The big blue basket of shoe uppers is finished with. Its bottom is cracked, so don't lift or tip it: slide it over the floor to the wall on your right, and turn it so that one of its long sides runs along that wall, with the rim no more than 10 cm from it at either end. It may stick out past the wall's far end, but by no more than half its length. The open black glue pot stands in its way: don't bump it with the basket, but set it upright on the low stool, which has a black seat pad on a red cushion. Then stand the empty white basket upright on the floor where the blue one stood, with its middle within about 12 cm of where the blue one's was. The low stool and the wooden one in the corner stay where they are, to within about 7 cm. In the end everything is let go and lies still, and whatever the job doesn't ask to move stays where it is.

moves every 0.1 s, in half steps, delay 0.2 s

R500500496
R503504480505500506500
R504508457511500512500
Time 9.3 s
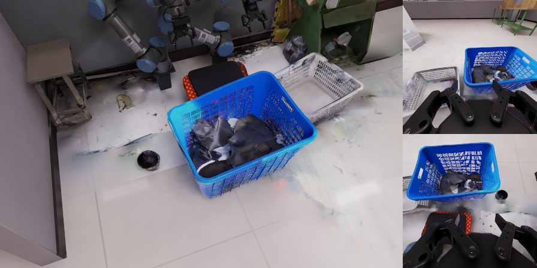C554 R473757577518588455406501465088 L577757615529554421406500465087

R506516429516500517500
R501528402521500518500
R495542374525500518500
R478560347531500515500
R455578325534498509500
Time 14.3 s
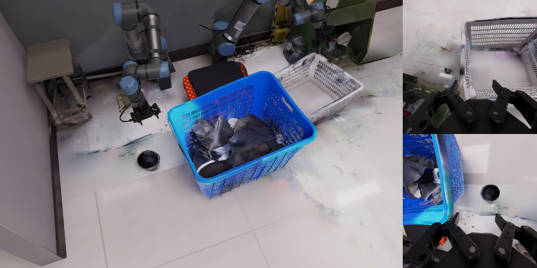C554 R425808495516599506407517467088 L706834661530585456415503448087

R370782412
R408700449
R405702471
R408696485
R405700491
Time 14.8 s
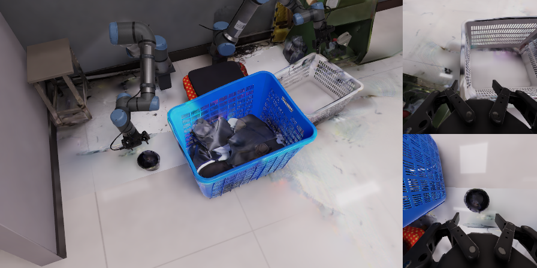C554 R406851481516598506407517467088 L706834662530585456415503448087

R455594501
R489524501
hold
hold
hold
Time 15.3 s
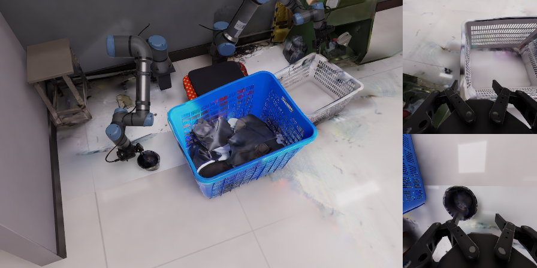C554 R393877479516598506407517467088 L706834662530585456415503448087

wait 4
R502512499500500500478
R504524500500500500478
R508532498500500500479
R509532500500500500495
R506534499
R506532499
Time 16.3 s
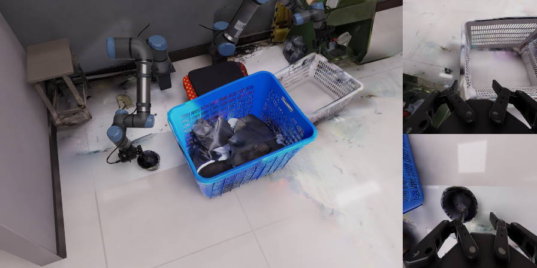C554 R394882479516599506407517467066 L706834662530585456415503448087

R504524500
R506522499500500500478
R506526499500500500478
R506532499500500500479
R506528499500500500495
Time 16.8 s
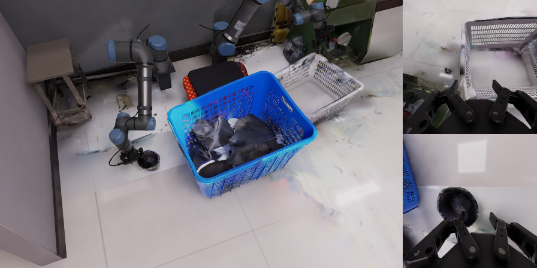C554 R395888479516599506407517467057 L706834662530585456415503448087

R506524499
R506522499
R504520498
R504516498
R504514498
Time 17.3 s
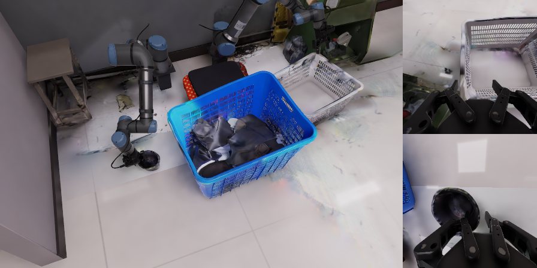C554 R396894479516599506407517467044 L706834662530585456415503448087

R504508498499500498460
R502504499499500498460
R502498499500500500460
R497498499500500500475
R498500501500500500491
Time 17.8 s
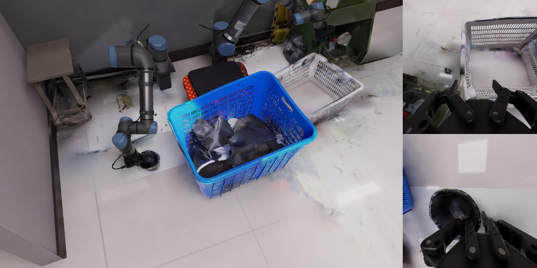C554 R397896479517598506407518467018 L706834662530585456415503448087

R500498500500500500495
R500498500500500500495
R498498501500500500495
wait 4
R500486500
R499474498
R501464497
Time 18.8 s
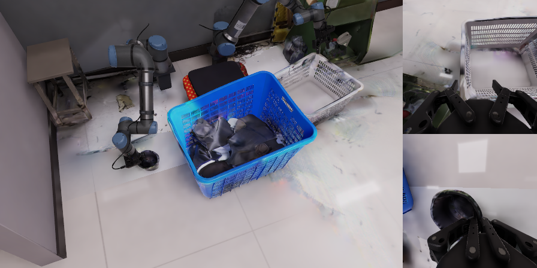C554 R397896479517598506407518467006 L706834662530585456415503448087

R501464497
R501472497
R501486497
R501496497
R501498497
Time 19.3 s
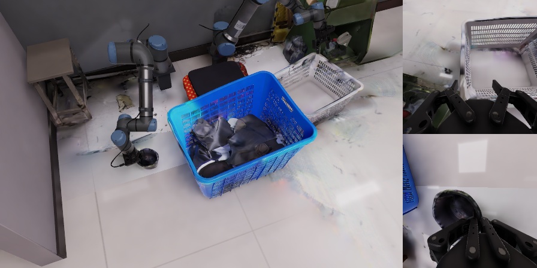C554 R396890479517598507407518467006 L706834662530585456415503448087

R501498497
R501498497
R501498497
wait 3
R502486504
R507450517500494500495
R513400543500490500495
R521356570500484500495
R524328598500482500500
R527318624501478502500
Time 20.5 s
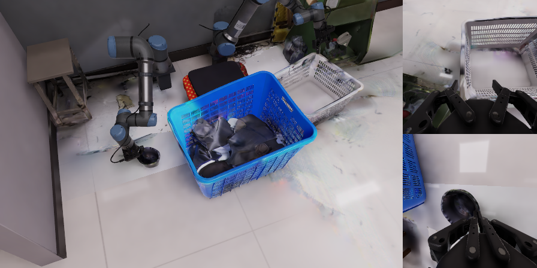C554 R397882481517598506408518464005 L706834662530585456415503448087

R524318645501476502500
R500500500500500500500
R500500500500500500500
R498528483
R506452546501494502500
